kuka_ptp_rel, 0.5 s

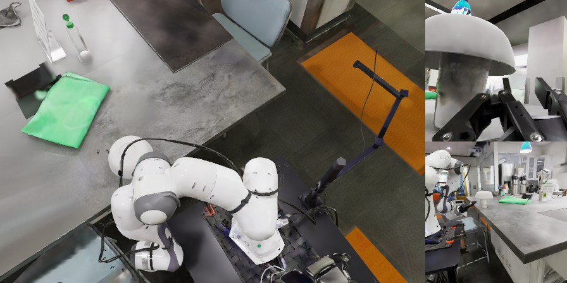R joints 54 57 21 -124 -80 44 -6, 319 241 64, 75 -47 47, -58 -81 12, 37. Camera -211 289 1305, 39 -23 -89, -52 -85 -1

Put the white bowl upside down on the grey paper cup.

PTP_REL {A1 -0.83, A2 0.26, A3 0.70, A4 0.01, A5 -0.39, A6 -0.60, A7 0.12}
GRIP(36.2)
